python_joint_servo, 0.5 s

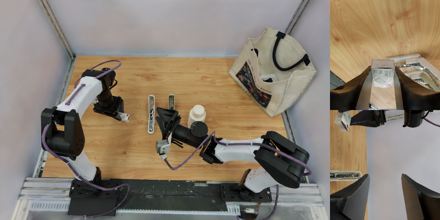R joints 57 84 29 56 -8 -78, 242 50 213, 41 91 -2, 19 -7 98, 50. L joints -9 97 77 -70 0 -84, 290 226 122, -1 0 -100, 97 -24 -1, 30. Camera -174 10 970, 50 2 -86, 2 -100 -1
right.servo_j([1.000, 1.472, 0.500, 0.972, -0.148, -1.367])
right.gripper.move(0.050)
left.servo_j([-0.153, 1.690, 1.341, -1.215, 0.000, -1.471])
left.gripper.move(0.030)

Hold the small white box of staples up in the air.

right.servo_j([0.985, 1.773, 0.514, 1.271, -0.292, -1.505])
left.servo_j([-0.153, 1.690, 1.341, -1.215, 0.000, -1.468])
left.gripper.move(0.028)
